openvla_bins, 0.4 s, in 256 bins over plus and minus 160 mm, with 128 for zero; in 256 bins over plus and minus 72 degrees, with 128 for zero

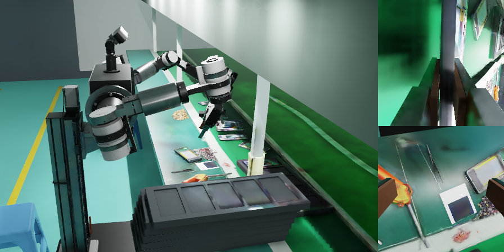R 57 23 1872, -44 77 46, 7 -49 87, 74. L 203 -17 2511, 32 79 -52, 11 -58 -81, 8. Camera 878, 0 -94 -34

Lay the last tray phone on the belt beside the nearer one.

128 128 128 128 128 128 255 128 129 128 128 128 128 0
